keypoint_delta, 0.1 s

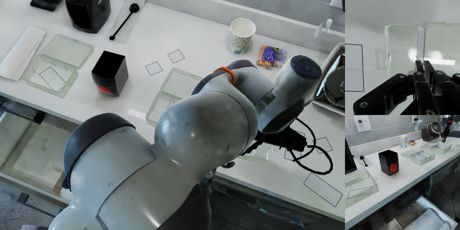R 262 876 376, -3 100 -2, -96 -3 26, 5. Camera 962, 0 89 45, 100 0 0

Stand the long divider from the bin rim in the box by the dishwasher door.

R500506500497499503506500500
